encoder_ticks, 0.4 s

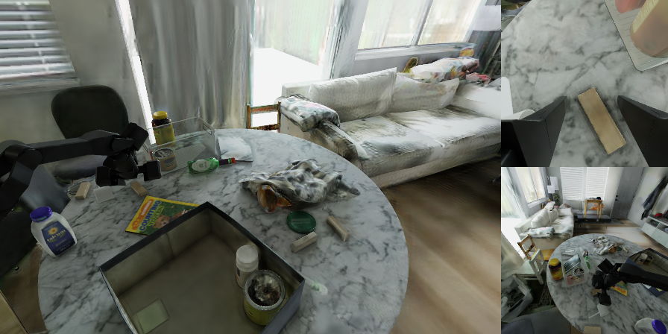R joints 14 147 128 -47 -19 -33, 552 199 26, 29 40 -87, 79 -62 -3, 62. Camera 223 -507 562, 68 46 -57, 57 -82 1
2213,3722,3500,1513,1837,1672,62

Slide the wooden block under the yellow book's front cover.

2214,3732,3497,1521,1839,1672,39
